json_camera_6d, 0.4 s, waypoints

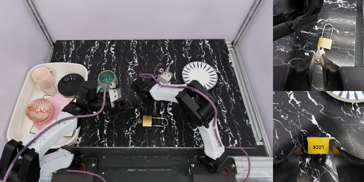R 143 -6 1072, 57 -35 74, 78 53 -34, 65. L -45 70 885, 93 -1 37, 20 86 -47, 18. Camera 962, -2 -51 -86
{"right": {"position": [0.143, -0.006, 1.072], "rotation": [0.272, -0.773, -0.574, 0.778, 0.527, -0.341], "gripper": 0.065}, "left": {"position": [-0.045, 0.070, 0.885], "rotation": [0.319, -0.509, -0.799, 0.197, 0.861, -0.470], "gripper": 0.018}}

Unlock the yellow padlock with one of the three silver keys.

{"right": {"position": [0.147, 0.001, 1.091], "rotation": [0.278, -0.775, -0.567, 0.770, 0.533, -0.351], "gripper": 0.066}, "left": {"position": [-0.045, 0.070, 0.885], "rotation": [0.319, -0.509, -0.799, 0.197, 0.861, -0.470], "gripper": 0.000}}
